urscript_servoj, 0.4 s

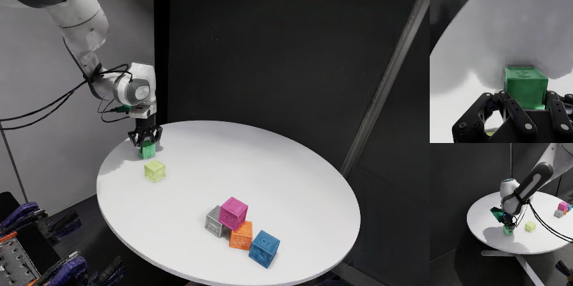R joints 19 43 -2 -101 1 144 119, 629 192 30, 0 -1 -100, 98 -20 0, 49. Camera 105 -494 517, 74 50 -45, 60 -79 11
servoj([0.3288, 0.7543, -0.0303, -1.7655, 0.0149, 2.5168, 2.0732])
rq_move(113)

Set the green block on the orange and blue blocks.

servoj([0.3106, 0.5235, -0.0341, -1.8580, 0.0148, 2.3729, 2.0220])
rq_move(229)
